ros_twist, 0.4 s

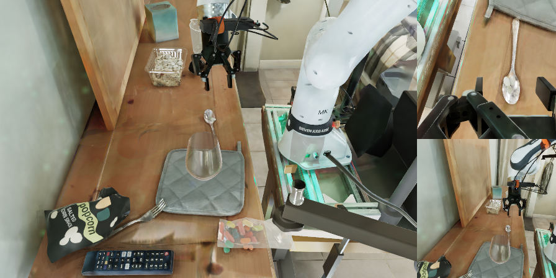R 269 -41 118, -9 44 -89, 95 30 5, 64. Camera 286 736 610, 1 -75 -67, -100 -2 0

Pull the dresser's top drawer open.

twist: {linear: {x: -0.107, y: -0.126, z: -0.079}, angular: {x: 0.35, y: 0.23, z: -1.01}}
gripper: {position: 0.045}
